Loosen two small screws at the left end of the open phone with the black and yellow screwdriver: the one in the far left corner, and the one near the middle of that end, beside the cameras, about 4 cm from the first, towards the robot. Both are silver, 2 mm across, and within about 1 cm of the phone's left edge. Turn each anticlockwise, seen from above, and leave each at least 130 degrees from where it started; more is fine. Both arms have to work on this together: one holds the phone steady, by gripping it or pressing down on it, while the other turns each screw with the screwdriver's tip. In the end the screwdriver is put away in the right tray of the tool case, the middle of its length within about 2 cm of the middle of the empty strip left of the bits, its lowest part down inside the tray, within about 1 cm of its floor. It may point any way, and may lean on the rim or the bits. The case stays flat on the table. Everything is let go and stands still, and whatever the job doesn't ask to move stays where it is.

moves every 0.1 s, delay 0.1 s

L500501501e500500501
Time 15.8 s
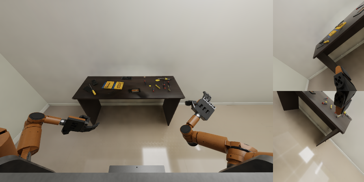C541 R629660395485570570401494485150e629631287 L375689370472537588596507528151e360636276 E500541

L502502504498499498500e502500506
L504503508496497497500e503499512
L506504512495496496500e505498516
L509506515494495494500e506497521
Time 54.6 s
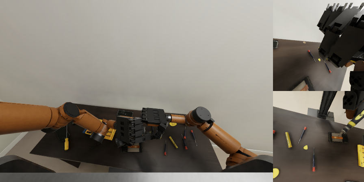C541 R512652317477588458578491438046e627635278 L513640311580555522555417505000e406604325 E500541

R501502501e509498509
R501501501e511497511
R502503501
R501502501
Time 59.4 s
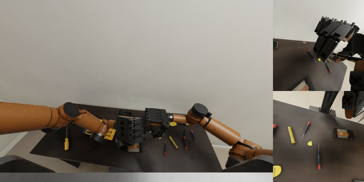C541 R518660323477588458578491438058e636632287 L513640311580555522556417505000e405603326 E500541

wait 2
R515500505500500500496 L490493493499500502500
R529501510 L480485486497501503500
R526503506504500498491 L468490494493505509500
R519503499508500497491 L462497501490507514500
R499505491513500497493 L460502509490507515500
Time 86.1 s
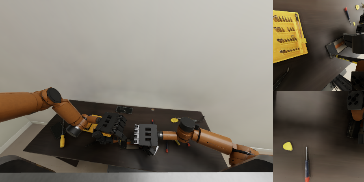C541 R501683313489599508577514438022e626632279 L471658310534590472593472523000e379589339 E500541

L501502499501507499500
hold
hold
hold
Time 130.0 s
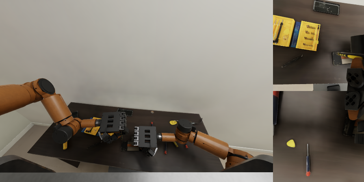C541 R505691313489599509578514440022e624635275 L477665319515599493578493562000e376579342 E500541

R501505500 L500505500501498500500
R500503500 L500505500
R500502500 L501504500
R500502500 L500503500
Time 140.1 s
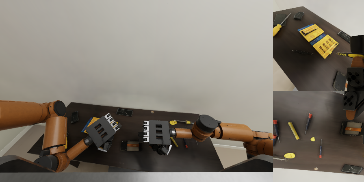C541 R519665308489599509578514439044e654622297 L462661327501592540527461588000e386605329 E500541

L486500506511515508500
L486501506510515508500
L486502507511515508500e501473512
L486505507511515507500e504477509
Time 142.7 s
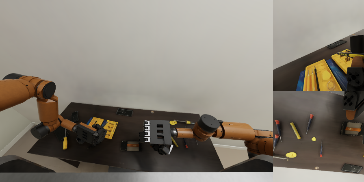C541 R520664308489599509578514439044e655621298 L435679337529551581593466488000e380578340 E500541

L499515501500499501500
L500516500
L500510499
L500505499
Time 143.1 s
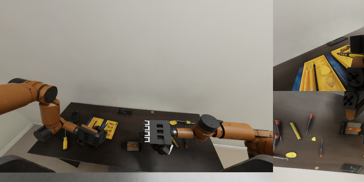C541 R520664308489599509578514439044e655621298 L434686337528551582594467489000e380583338 E500541

L500503500
L500502500
hold
hold
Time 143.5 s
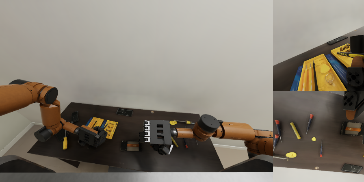C541 R520664308489599509578514439044e655621298 L434687337528551582594467489000e380585338 E500541

hold
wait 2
L500499500500500500518
L500499500500500500518
L500499500500500500519
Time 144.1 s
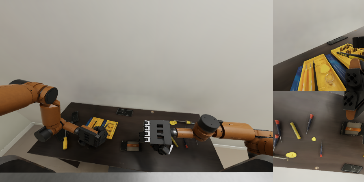C541 R520664308489599509578514439044e655621298 L434687337528551582594466489014e380585338 E500541

L500499500500500500508
L500499500500500500511
L500499500500500500509
L500499500500500500509
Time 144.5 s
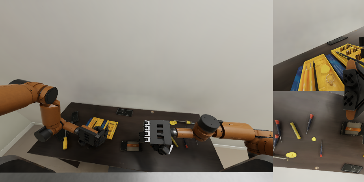C541 R520664308489599509578514439044e655621298 L435687337528551582594466489036e380585338 E500541

L500499500500500500505
L500490500
L500481500
L500476499
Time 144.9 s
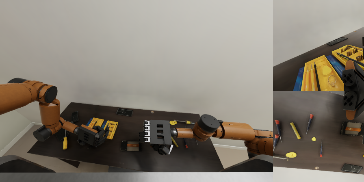C541 R520664308489599509578514439044e655621298 L435684337528551581594466489043e380582339 E500541

L499475497
L497477488
L495479479e487482504
L493481469e483487502
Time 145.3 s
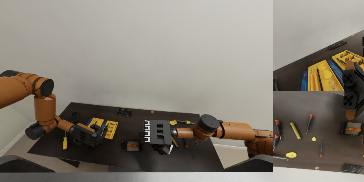C541 R520664308489599509578514439044e655621298 L434674332528551582594466489043e379573341 E500541

L493482465
L493486466
L493488470
L495491478
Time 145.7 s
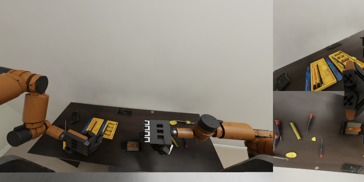C541 R520664308489599509578514439044e655621298 L431667318528550582593466489043e373569342 E500541

L496494484e487500499
L498497492e489500500
hold
hold
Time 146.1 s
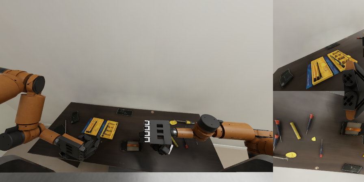C541 R520664308489599509578514439044e655621298 L429665312528551582594466489043e370569341 E500541

hold
hold
hold
hold
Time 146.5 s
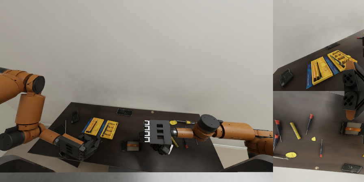C541 R520664308489599509578514439044e655621298 L429665312528551582594466489043e370569341 E500541

hold
hold
hold
hold
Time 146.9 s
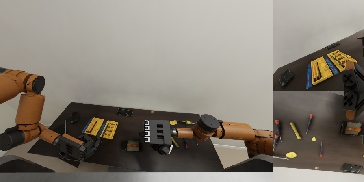C541 R520664308489599509578514439044e655621298 L429665312528551582594466489043e370569341 E500541

hold
hold
hold
hold
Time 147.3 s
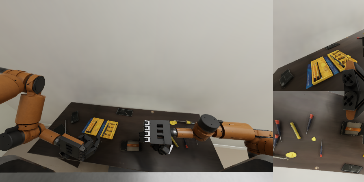C541 R520664308489599509578514439044e655621298 L429664312528551582594466489043e370569341 E500541

done
